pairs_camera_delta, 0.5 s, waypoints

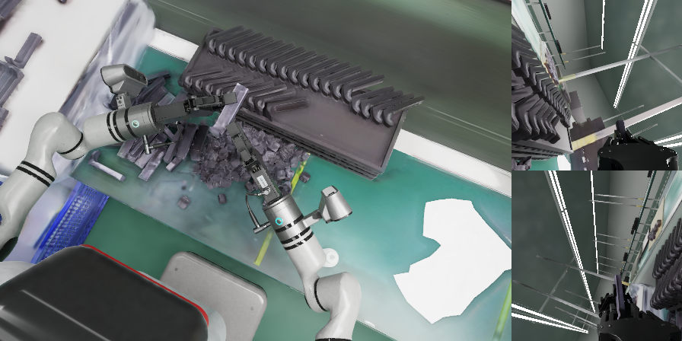R -33 -66 566, -50 -87 1, 13 -7 99, 32. L -44 -122 566, 97 -20 -14, -13 6 -99, 12. Camera 763, 0 -26 -96

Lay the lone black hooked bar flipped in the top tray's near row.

R: position x=+80 y=+140 z=-5 rotation rx=-2.1 ry=+26.6 rz=-11.8 grip=+28 | L: position x=+80 y=-12 z=+21 rotation rx=+22.4 ry=-18.6 rz=+14.0 grip=-12
